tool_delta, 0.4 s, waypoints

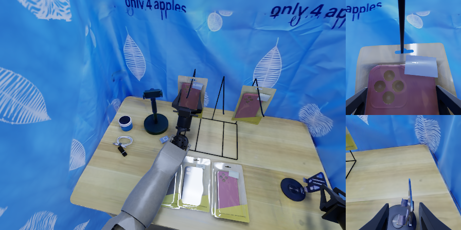R 495 559 175, 20 32 93, 96 12 -25, 35. L 73 477 536, 21 -63 75, 97 2 -25, 77. Base. Camera 708, 0 75 66, 100 0 0

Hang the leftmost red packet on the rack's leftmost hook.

R500500500500500500501 L490500511500501500459 B500500500
